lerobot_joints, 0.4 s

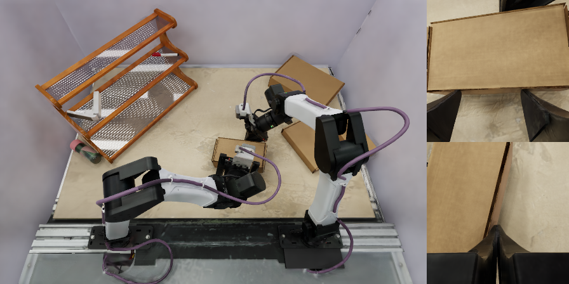R joints 13 114 78 -50 -49 -70, 331 -115 59, -13 74 -66, 98 1 -18, 0. L joints -75 110 61 1 -53 -39, 229 -74 59, 87 -18 -46, -22 -97 -5, 77. Camera -114 13 861, 48 -1 -88, 0 -100 1
{"right_j1.pos": 13.4, "right_j2.pos": 113.6, "right_j3.pos": 78.1, "right_j4.pos": -49.5, "right_j5.pos": -48.7, "right_j6.pos": -69.8, "right_grip.pos": 0, "left_j1.pos": -75.0, "left_j2.pos": 110.4, "left_j3.pos": 60.7, "left_j4.pos": 0.8, "left_j5.pos": -53.4, "left_j6.pos": -38.8, "left_grip.pos": 88}

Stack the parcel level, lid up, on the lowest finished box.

{"right_j1.pos": 10.7, "right_j2.pos": 112.7, "right_j3.pos": 75.9, "right_j4.pos": -47.6, "right_j5.pos": -49.3, "right_j6.pos": -68.8, "right_grip.pos": 0, "left_j1.pos": -74.2, "left_j2.pos": 112.3, "left_j3.pos": 63.0, "left_j4.pos": 6.4, "left_j5.pos": -51.2, "left_j6.pos": -34.8, "left_grip.pos": 88}
